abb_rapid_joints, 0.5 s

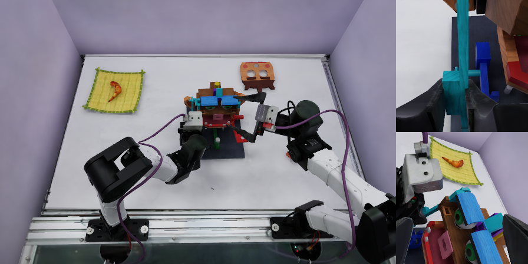R joints 21 63 39 28 -52 -30, 275 -65 284, 28 96 4, 80 -26 54, 81. L joints -54 102 37 49 -53 -11, 343 63 93, 98 1 -18, 1 -100 -3, 18. Camera -164 54 954, 49 -2 -87, -2 -100 1
T_ROB_R: MoveAbsJ [21.2,62.6,38.9,27.9,-52.1,-29.9], vmax, fine, tool0;
T_ROB_R: g_MoveTo 80.8;
T_ROB_L: MoveAbsJ [-53.8,101.5,37.0,49.2,-53.4,-10.7], vmax, fine, tool0;
T_ROB_L: g_MoveTo 17.7;

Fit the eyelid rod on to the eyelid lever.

T_ROB_R: g_MoveTo 81.6;
T_ROB_L: MoveAbsJ [-52.7,108.7,34.5,70.6,-52.8,-1.1], vmax, fine, tool0;
T_ROB_L: g_MoveTo 0.0;
